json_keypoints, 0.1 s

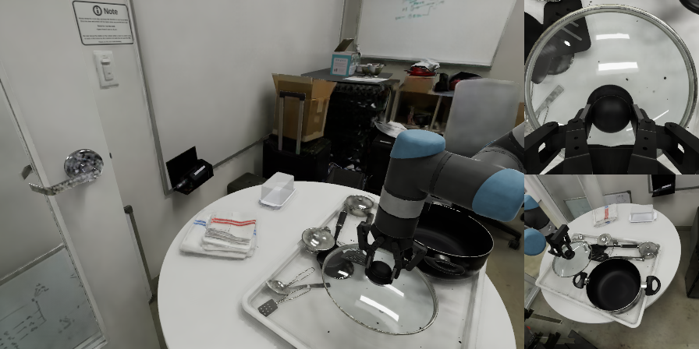R 556 87 141, -1 0 -100, -99 -12 1, 42. Camera 432 600 604, 61 -64 -47, -71 -70 2
{"arm": {"points": [556.5, 86.6, 260.7, 586.6, 90.4, 140.6, 525.0, 83.2, 140.9]}}

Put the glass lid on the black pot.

{"arm": {"points": [559.3, 87.2, 284.0, 570.1, 88.6, 164.0, 548.7, 86.1, 164.0]}}
